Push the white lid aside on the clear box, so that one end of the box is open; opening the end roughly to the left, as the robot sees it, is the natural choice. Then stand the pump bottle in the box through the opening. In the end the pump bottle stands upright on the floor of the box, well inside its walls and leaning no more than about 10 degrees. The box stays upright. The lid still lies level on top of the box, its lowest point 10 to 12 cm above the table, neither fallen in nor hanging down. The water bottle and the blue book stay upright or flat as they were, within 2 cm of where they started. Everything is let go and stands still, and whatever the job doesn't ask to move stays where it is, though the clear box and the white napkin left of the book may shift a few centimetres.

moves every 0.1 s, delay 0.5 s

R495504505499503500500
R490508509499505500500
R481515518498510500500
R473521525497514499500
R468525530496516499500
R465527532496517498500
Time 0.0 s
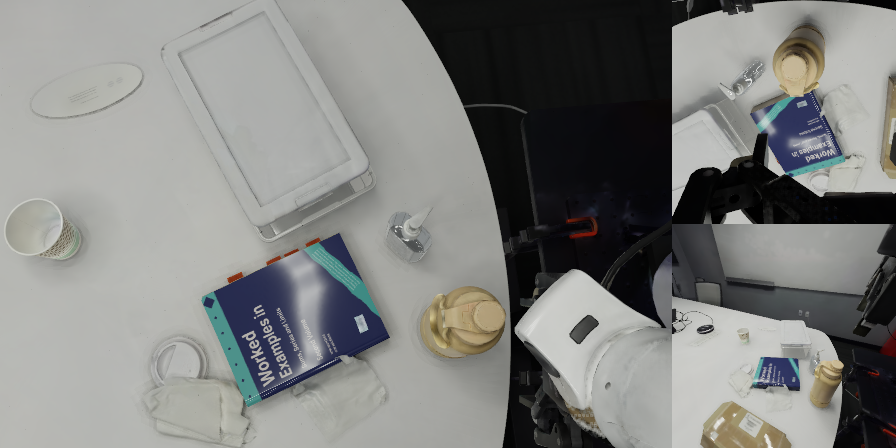C577 R546673258490598517496517401088e665580279

R464527532497518498500
R462525531497518498500
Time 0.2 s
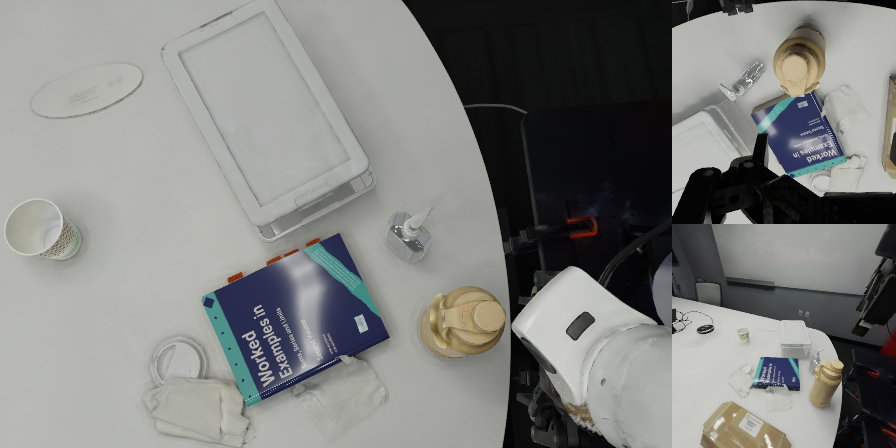C577 R545675260491598516493516401088e664579278

R468519523498514499500
R468519523498514499500
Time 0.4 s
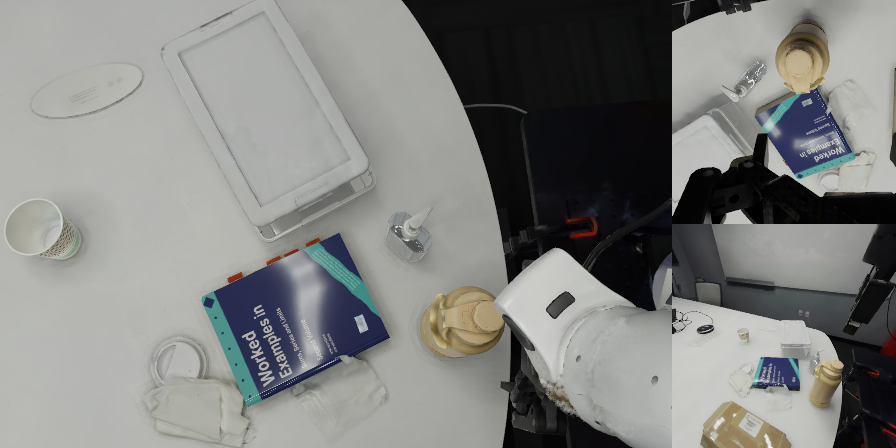C577 R541678264492599515486513402088e659577276

R467520525498515499500
R464522529497517499500
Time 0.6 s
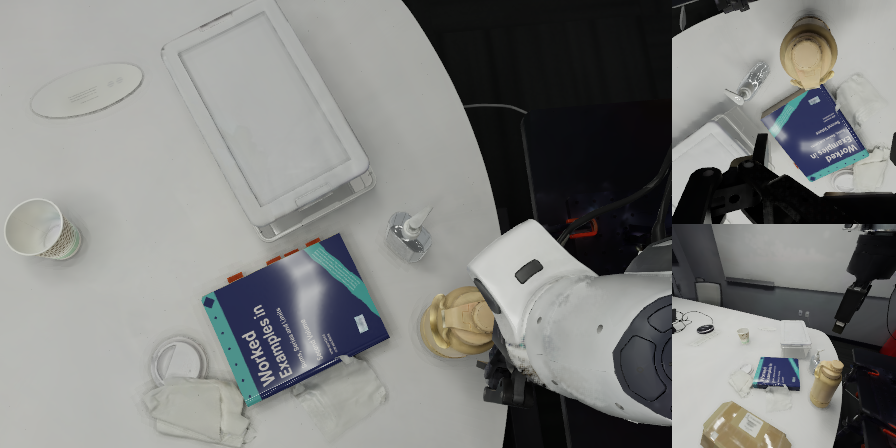C577 R537682269494599513478511403088e653574275

R469519525498514499500
R468520526498514499500
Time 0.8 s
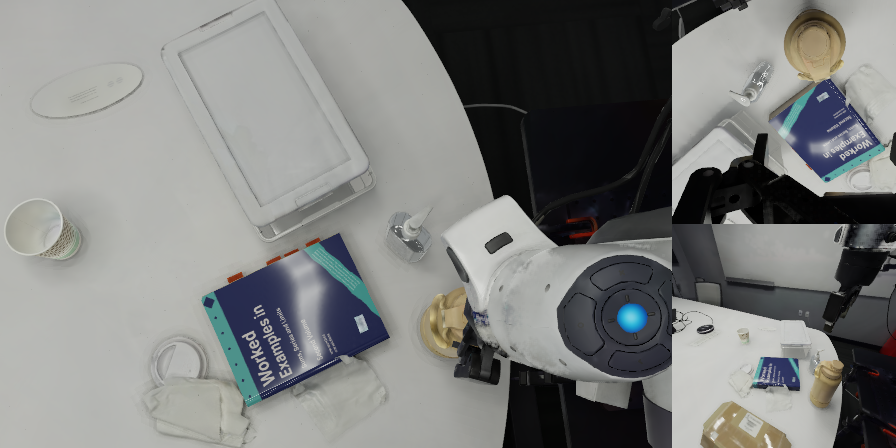C577 R532686273496599511469510406088e644571274

R466521526498515499500
R463523529497517499500
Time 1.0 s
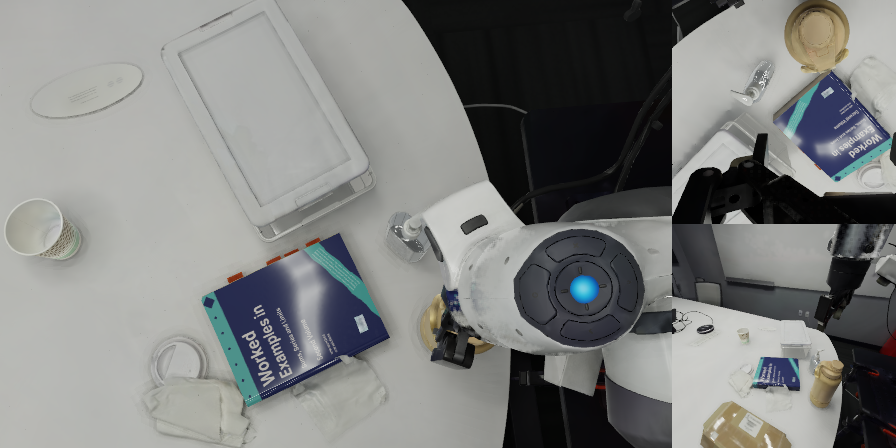C577 R530688275497599510464509407088e639570274

R469520525498514499500
R468521526498514499500
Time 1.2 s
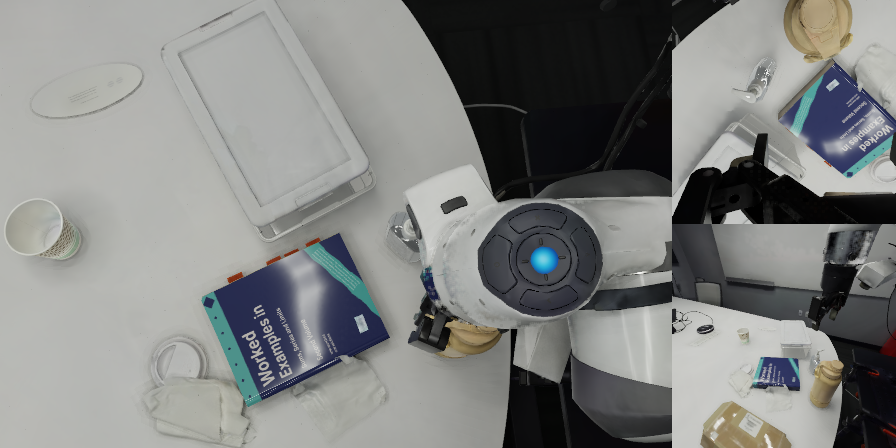C577 R526691280498600509457507410088e632569275

R466522527498515499500
R463524530498516499500
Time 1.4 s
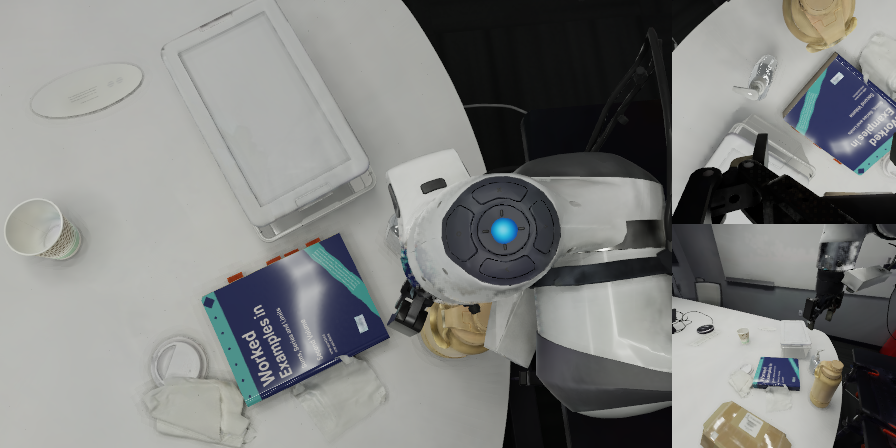C577 R521695284500600507449506414088e624569276

R469520526498514499500
R468522527498514499500
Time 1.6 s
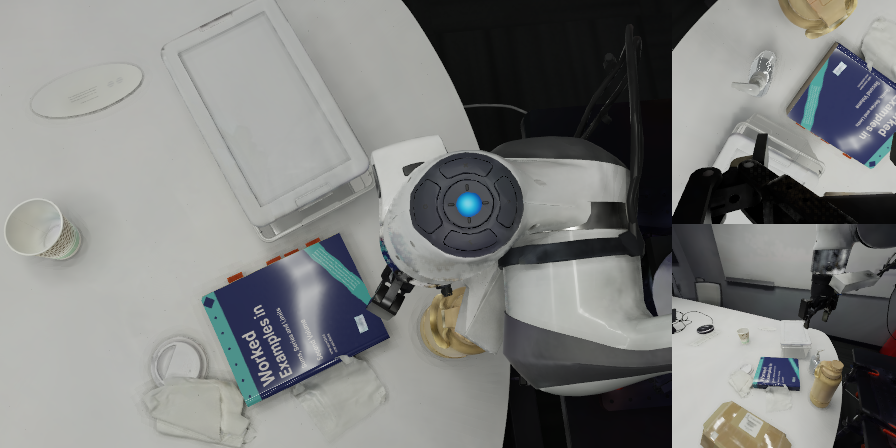C577 R517698287501600505443504418088e618569278

R466523527498515499500
R463524529497517500500
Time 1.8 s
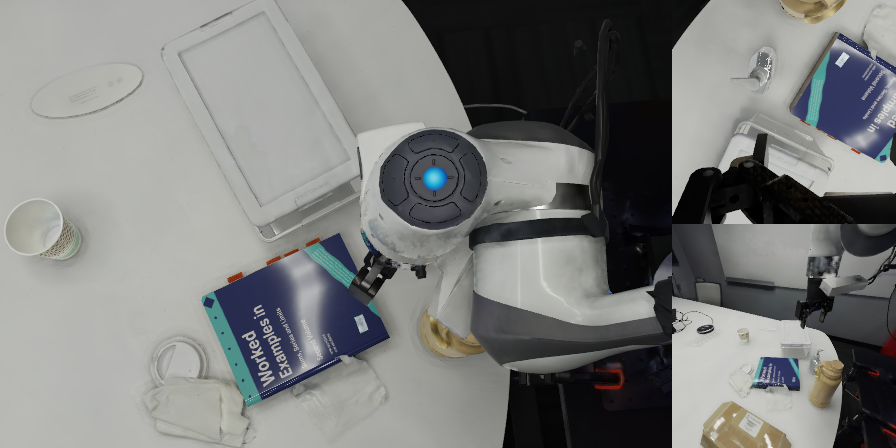C577 R514701291501600503438504422088e612570280

R469520524497514500500
R470520523497514500500
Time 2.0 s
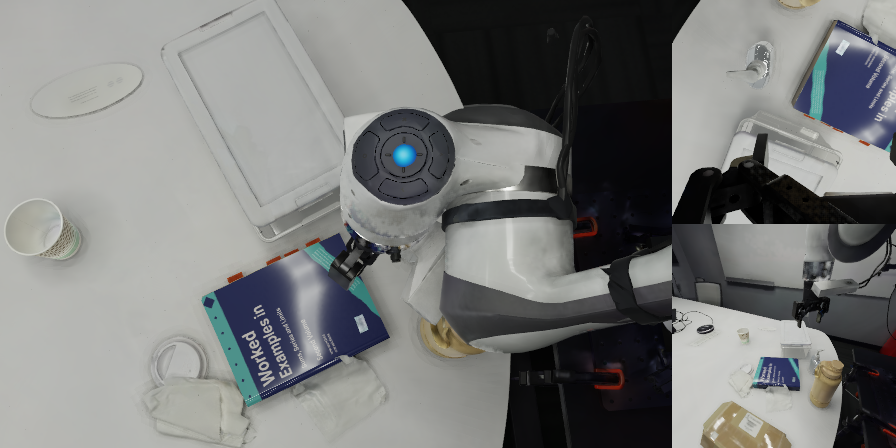C577 R511703294502600502434503425088e607570282

R472518520497513500500
R473516518497512500500
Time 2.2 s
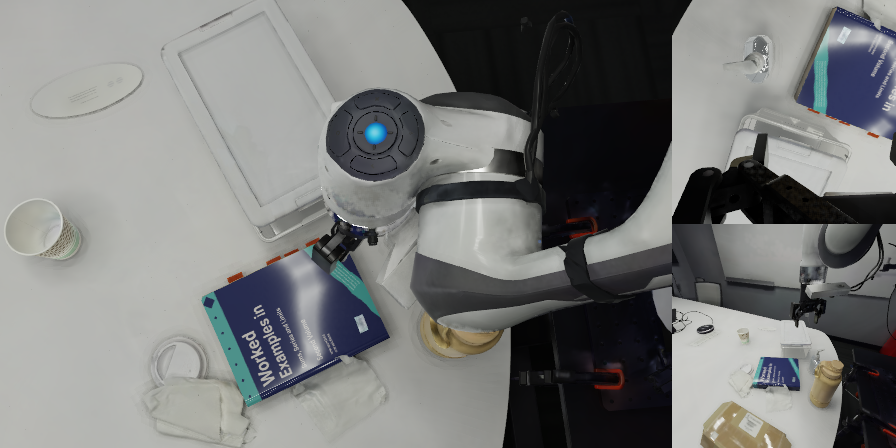C577 R506707298503600501428503431088e600572284

R476514516497511500500
R479512514497510500500
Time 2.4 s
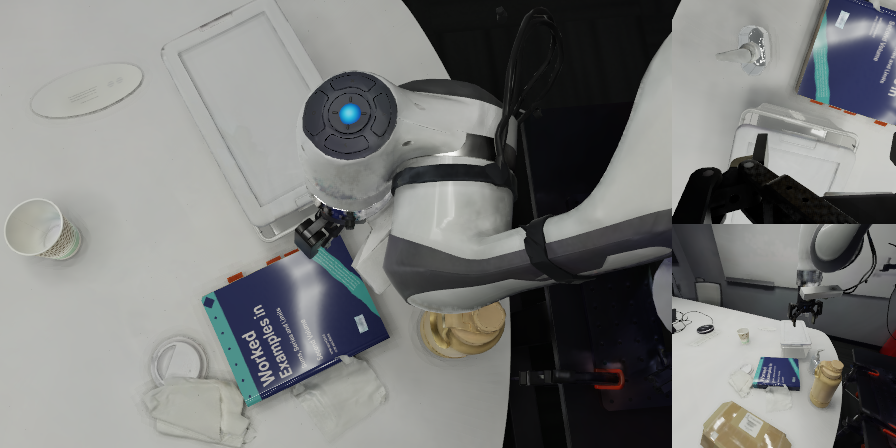C577 R503709302503600500424502435088e596574286

R483510511498508500500
R485507509498507500500
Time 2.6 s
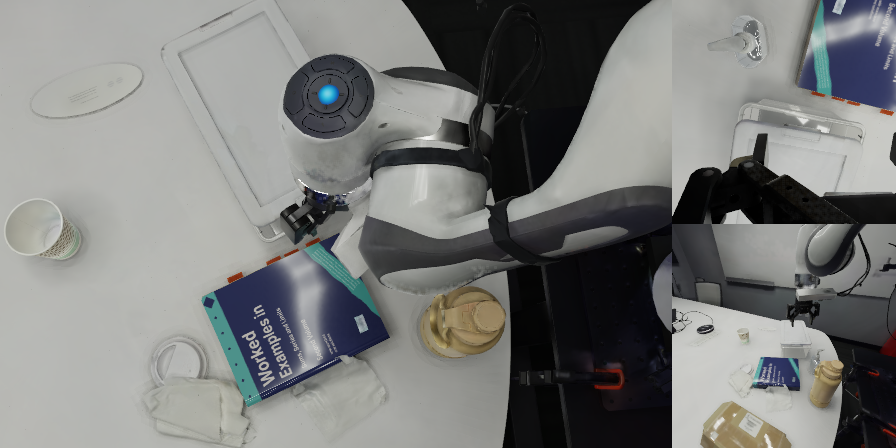C577 R500712305504600498420502439088e592576288

R487506508499506500500
R489505507499506500500
